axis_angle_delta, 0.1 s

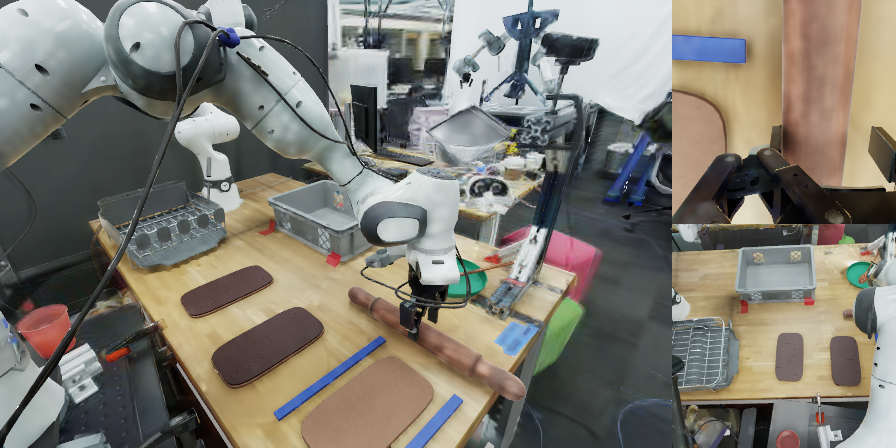R 666 -178 36, 0 0 -100, 99 13 0, 67. Camera 219 -526 546, 51 75 -43, 81 -58 -5

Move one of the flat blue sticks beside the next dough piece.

position: -2.7 0.5 5.9; rotation: 0.01 0.04 1.00 7.8; gripper: 6.3
